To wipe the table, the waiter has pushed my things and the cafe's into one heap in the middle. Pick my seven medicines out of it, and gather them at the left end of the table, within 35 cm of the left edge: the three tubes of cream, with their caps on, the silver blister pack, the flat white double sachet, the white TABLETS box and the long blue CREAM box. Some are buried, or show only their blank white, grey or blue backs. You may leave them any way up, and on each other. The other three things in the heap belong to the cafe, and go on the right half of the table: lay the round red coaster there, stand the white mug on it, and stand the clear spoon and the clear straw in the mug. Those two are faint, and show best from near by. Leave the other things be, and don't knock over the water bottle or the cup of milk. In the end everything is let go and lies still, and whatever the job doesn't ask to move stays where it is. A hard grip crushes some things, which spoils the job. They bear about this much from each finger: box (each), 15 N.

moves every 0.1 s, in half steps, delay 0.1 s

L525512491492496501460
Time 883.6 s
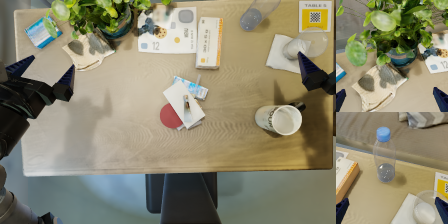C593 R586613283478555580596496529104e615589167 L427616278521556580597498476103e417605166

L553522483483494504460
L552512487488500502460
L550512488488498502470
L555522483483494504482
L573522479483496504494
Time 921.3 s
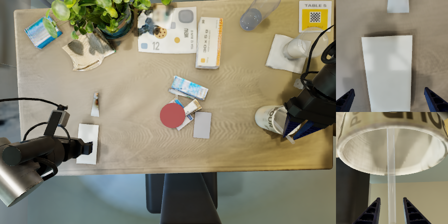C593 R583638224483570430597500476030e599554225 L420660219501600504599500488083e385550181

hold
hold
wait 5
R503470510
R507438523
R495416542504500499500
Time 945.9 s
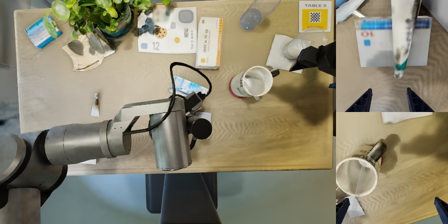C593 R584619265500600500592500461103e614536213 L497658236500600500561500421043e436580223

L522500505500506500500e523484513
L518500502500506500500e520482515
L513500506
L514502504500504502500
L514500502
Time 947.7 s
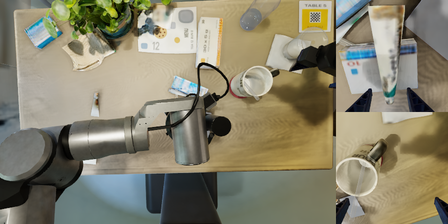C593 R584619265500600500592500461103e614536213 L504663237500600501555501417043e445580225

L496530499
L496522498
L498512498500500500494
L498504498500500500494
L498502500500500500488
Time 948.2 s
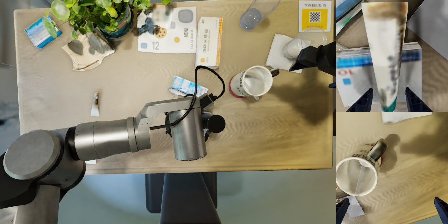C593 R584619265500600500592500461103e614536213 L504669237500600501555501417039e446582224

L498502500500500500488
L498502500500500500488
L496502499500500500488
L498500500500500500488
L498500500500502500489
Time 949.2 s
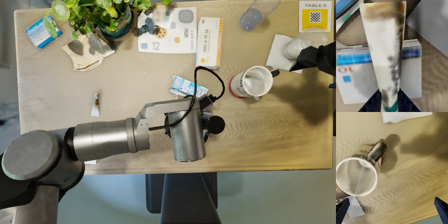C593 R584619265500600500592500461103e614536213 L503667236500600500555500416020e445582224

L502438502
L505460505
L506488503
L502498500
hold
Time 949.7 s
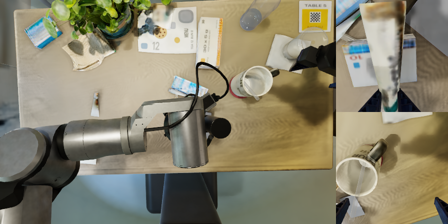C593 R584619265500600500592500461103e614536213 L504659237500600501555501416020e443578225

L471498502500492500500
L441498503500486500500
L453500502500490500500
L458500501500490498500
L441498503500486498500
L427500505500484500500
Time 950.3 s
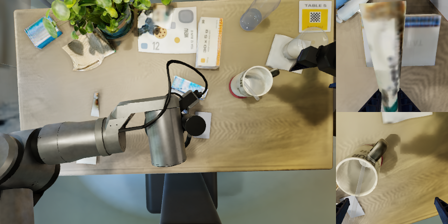C593 R584619265500600500592500461103e614536213 L491659237500600501563501422020e433578223

L464500501500492498500
L462500501500490498500
L445498503502486498500
L427500505502484500500
L462498501500492498500
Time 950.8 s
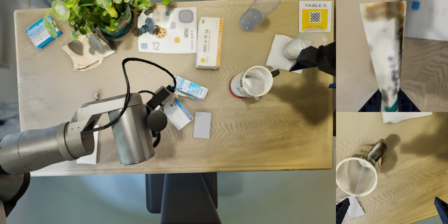C593 R584619265500600500592500461103e614536213 L476659238500600502572501431020e419575218

L460498501500490498500
L445498503500486498500
L429502505500484500500
L461500503500492498500e471500474
L460500501500490500500e471498472
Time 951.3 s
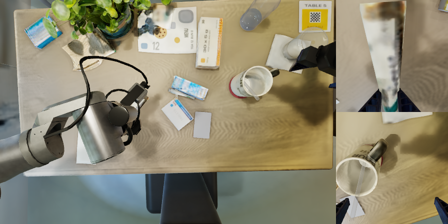C593 R584619265500600500592500461103e614536213 L462659239500600502579501439020e408571212

L443498503500486498500
L427498505502482500500
L459500503502490500500
L462500501500492498500
L443498505500486498500
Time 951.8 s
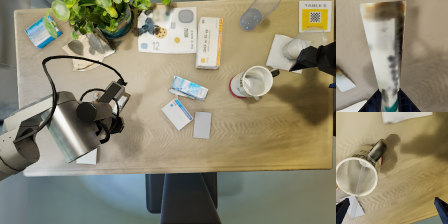C593 R584619265500600500592500461103e614536213 L449659239501600503585501448020e400568205

L425500506500482500500
L459500503500490500500
L457500503502490500500
L441500504502486498500
L423500504500482500500e476484465
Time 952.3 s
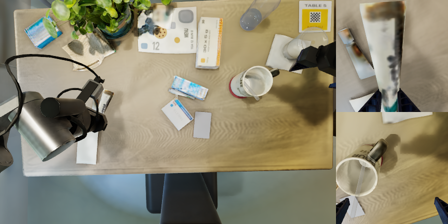C593 R584619265500600500592500461103e614536213 L435659240501600503591500458020e394563198

L457500505500490500500e489498478
L457500505502490500500
L441500506502486500500
L423500504500482502500
L457498505500490500500
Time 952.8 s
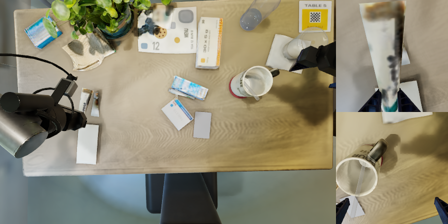C593 R584619265500600500592500461103e614536213 L420660241501600504595500469020e390559192

L455502504502490500500
L441508506502486498500
L423510504502482500500
L455504504502490500500
L471522502500494502500
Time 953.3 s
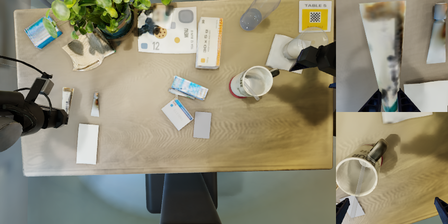C593 R584619265500600500592500461103e614536213 L406661241501600505598500480020e388557189

L479538505500494500500
L476540499
L480532499500496500500
L488518498
L496516498
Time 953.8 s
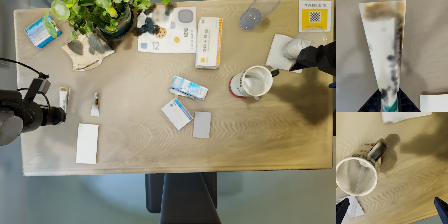C593 R584619265500600500592500461103e614536213 L401668242501600505599500484020e389561189

L500520500
L500522498
L498516500
L498514500
L498508500
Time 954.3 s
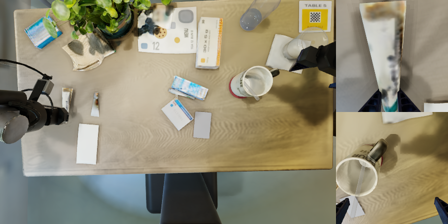C593 R584619265500600500592500461103e614536213 L401673242501600505599500485020e390564189

L498508500
L498512500e504516497
L500514498e504518497
L500506500500498500516
L498500502500500500516
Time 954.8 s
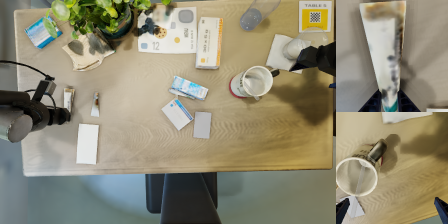C593 R584619265500600500592500461103e614536213 L401675242501600505599500484022e391567189

L500500502500500500511
hold
hold
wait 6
L498468502
L498436502
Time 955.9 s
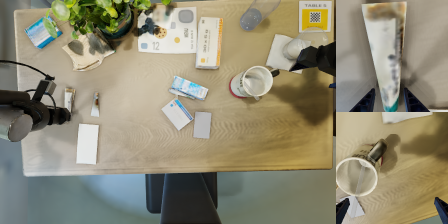C593 R584619265500600500592500461103e614536213 L401674242501600504599500485035e391566189

L524422503502496500500
L555424499502490500500
L571456499500490500540
L572484501500488500540
L575498496498486498540
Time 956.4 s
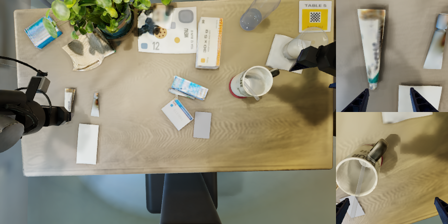C593 R584619265500600500592500461103e614536213 L410659242499600505600501494059e388559189

L573500495498488498523
L573502495498488500510
L573502495498488500500e520540517
L573500495500488500500e522542517
L575500496500486498500
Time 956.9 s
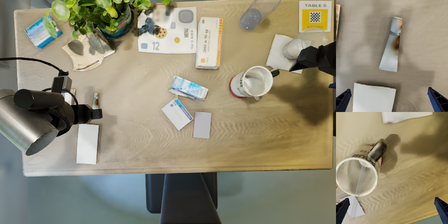C593 R584619265500600500592500461103e614536213 L429659242498600504600501509091e393566194

L575500498498486498500
L571500497498486500500
L571500495498486500500
L573502495498488500500
L571502495500488500500
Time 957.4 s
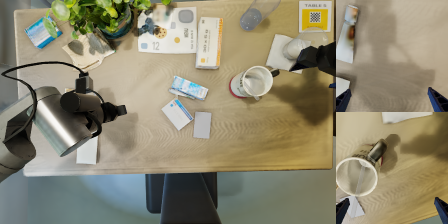C593 R584619265500600500592500461103e614536213 L448659241498600503597501524091e401575201

L571502495500486500500
L571500495498486500500
L571500497498486500500
L569502497498486500500
L569502495498488500500
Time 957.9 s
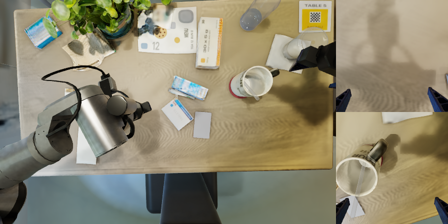C593 R584619265500600500592500461103e614536213 L467659241498600502593501538091e413582208

L567502497498486500500
L569502497498486500500
L567502497500486500500
L569502497500486500500e553500529
L563502496498486500500e550492531
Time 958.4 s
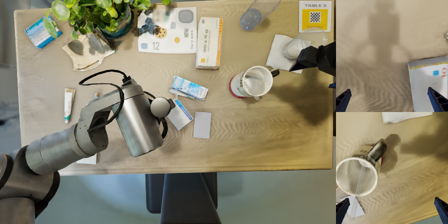C593 R584619265500600500592500461103e614536213 L485659240499600501586501551091e427587214

L553502499498490502500
L541504497498492502500
L533502498500494500500
L525502497500494500500e518488514
L521502497e516484516
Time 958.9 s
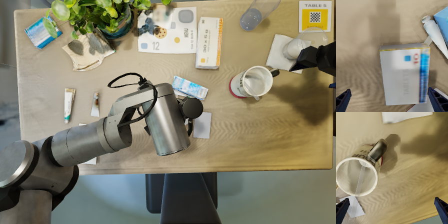C593 R584619265500600500592500461103e614536213 L498659240499600500581501559091e437587218

L516502500500498502500
L514502498
L512502498500498500500
L510502497
L510502497500498500500e506484513
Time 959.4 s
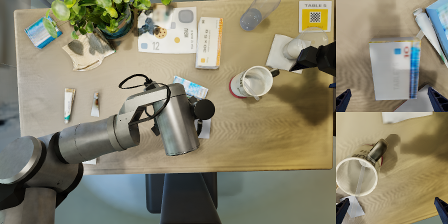C593 R584619265500600500592500461103e614536213 L502659240499600500579501561091e440585221

L510502499500496500500e506482515
hold
hold
L501502496
L501502496
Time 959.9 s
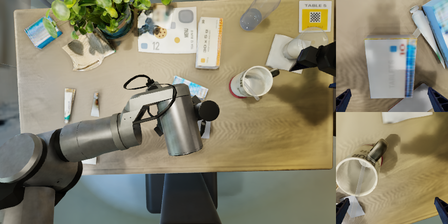C593 R584619265500600500592500461103e614536213 L504659240499600500578501562091e442584222

hold
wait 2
L504528499496500498500
L508554499494500497500
L500560498
L498552500
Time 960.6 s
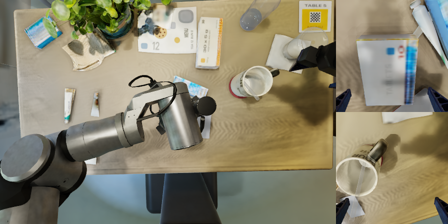C593 R584619265500600500592500461103e614536213 L505666240500600498578501562091e443586221

L496538499
L496526498
L498512500500500500494
L498504500500502500494
L498500500500502500488
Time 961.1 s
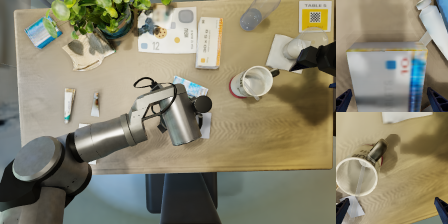C593 R584619265500600500592500461103e614536213 L505673240500600497578501562088e445588219

L498500500500500500488
L498502502500500500488
L498502502500500500489
L498500500500500500493
hold
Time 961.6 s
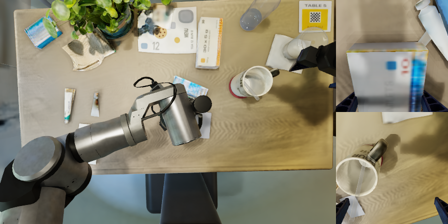C593 R584619265500600500592500461103e614536213 L505673240500600497579501562070e445588219

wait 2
L500486500500500500506
L500472500
L504450502
L504436502
L503458504
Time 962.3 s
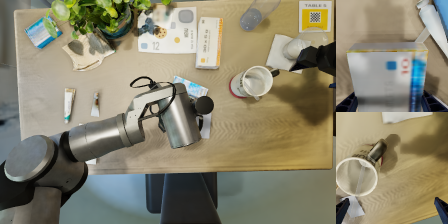C593 R584619265500600500592500461103e614536213 L504667239500600497579502562070e443586221

L503486504
hold
hold
L474480495500506500500
L447462487500512500500
L435472486500514500500
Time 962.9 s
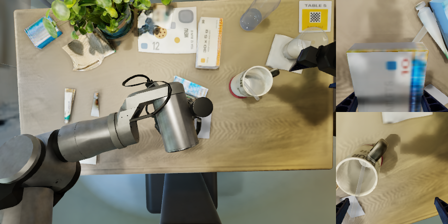C593 R584619265500600500592500461103e614536213 L501661239500600497580502559070e439584221

L438488482500514498500
L434496479500514500500
L461498487500510500500
L461498487500508498500
L444500483500512498500
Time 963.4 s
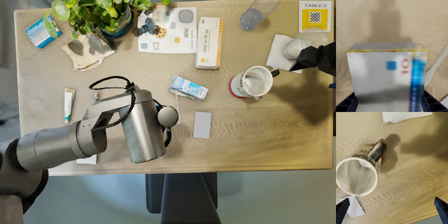C593 R584619265500600500592500461103e614536213 L485658235499600497587502550070e424580218

L430500481500512500500
L461498487500508500500
L461500489500508500500
L445500485502512498500
L430500481500512500500
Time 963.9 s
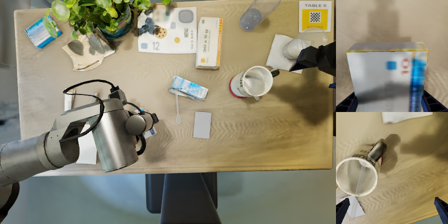C593 R584619265500600500592500461103e614536213 L471658231499600498591502541070e412576212

L459498487500508500500
L461498489500508498500
L445498487502512498500
L430500483502512500500
L459500489500508500500
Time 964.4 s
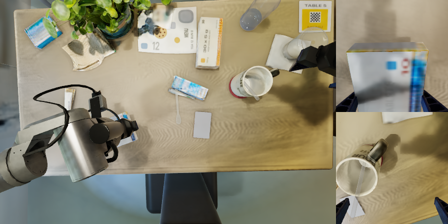C593 R584619265500600500592500461103e614536213 L456658227499600499595501532070e400569204

L459500489500506500500
L443500487500512498500
L430500481500512500500
L459500489500506500500e480484469
L459500487500508500500e482484469
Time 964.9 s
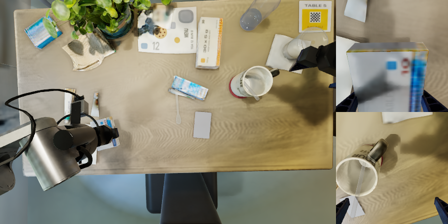C593 R584619265500600500592500461103e614536213 L442658224499600499597501523070e392561195

L443498487500512500500
L430498483500512500500
L459500491502506500500
L455502488500506500500
L443500485500512498500
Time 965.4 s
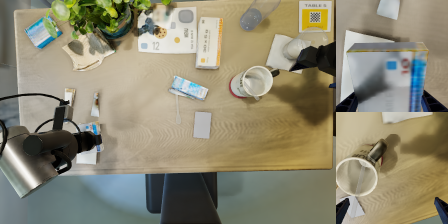C593 R584619265500600500592500461103e614536213 L429658220500600499599500513070e387553187

L426500482500510502500
L455502486500506502500
L453502486500506502500
L442502484500512500500
L426502480500510500500
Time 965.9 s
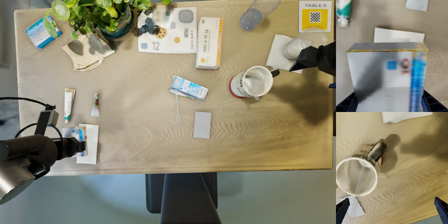C593 R584619265500600500592500461103e614536213 L415658217500600500600500503070e385545181

L453502486
L451504486500506502500
L442506484500512500500
L426508480500512502500
L451506488500506502500
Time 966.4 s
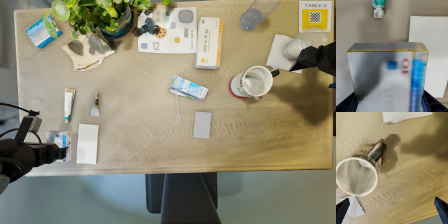C593 R584619265500600500592500461103e614536213 L400659213500600500600500493070e384538177

L467524490500502502500
L473540492500504500500
L471542488498504500500
L477532493
L487528494
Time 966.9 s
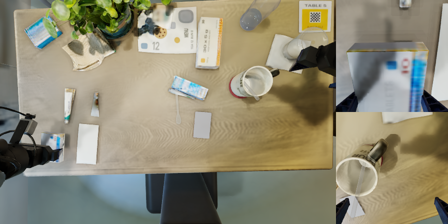C593 R584619265500600500592500461103e614536213 L392666211500600500599500489070e384541177

L496524498
L500520498
L498518500e499520494
L498516498e499520492
L500510502
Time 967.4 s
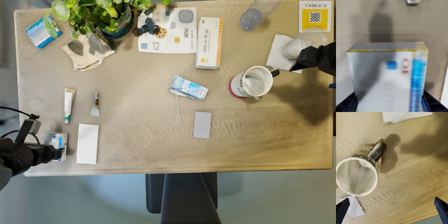C593 R584619265500600500592500461103e614536213 L391671210500600500599500489070e384546177

L500508502
L500510502
L500514502
L500510500
L498504500500502500517
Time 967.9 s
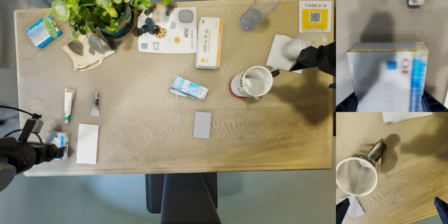C593 R584619265500600500592500461103e614536213 L391674211500600500599500489070e384549177

L498500500500502500517
L500500498500500500510
hold
hold
hold
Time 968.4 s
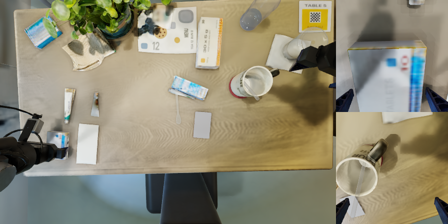C593 R584619265500600500592500461103e614536213 L391674211500600500599500488085e384548176

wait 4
L500466500
L498432500
L522418515502494500500
L549418524502488498500
L566450535504486497472
L568482535502484498472
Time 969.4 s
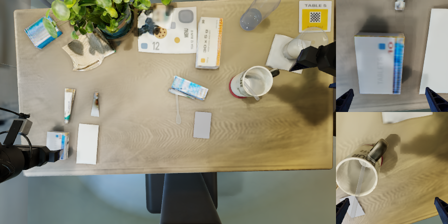C593 R584619265500600500592500461103e614536213 L396657213499600500600501496080e384537176

L573496532500484498484
L545496526502490498500
L545498526502490498500
L557498529502484500500
L572496535504484499500
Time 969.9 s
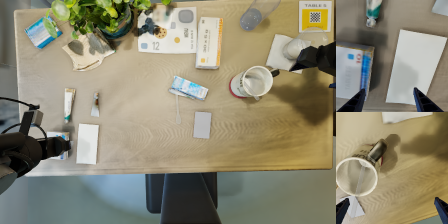C593 R584619265500600500592500461103e614536213 L410656219500600500599500511058e384543179

L545496524502490498500
L545498524502490498500
L557498529502482500500
L572498535502482498500e515562528
L545498526502490498500e512544518
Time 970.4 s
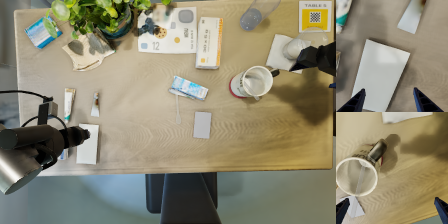C593 R584619265500600500592500461103e614536213 L424656225499600502597500526058e386553185

L543498524502490498500
L555498529500482502500
L570498535502482500500
L541498523502490498500
L542498520500490498500
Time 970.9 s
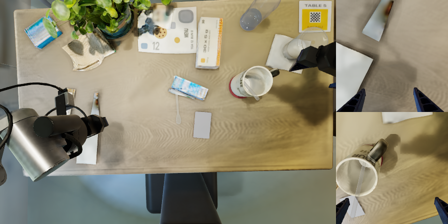C593 R584619265500600500592500461103e614536213 L438656232499600503592500538058e392564193

L555500527500482500500
L568498533502482500500
L540498521502488500500
L542500521502488500500e531532522
L555500527500482502500e544542532
